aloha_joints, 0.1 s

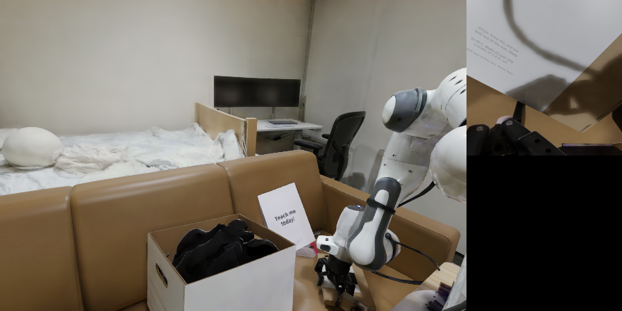R joints -52 71 7 -119 -52 183 -75, 360 -192 43, 4 18 -98, -98 19 -1, 89. Camera 0 465 736, 80 -53 -27, -54 -84 3
[-0.906, 1.235, 0.122, -2.072, -0.909, 3.195, -1.314, 1.00]

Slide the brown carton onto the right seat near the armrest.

[-1.043, 1.249, 0.146, -2.011, -1.002, 3.112, -1.539, 0.99]
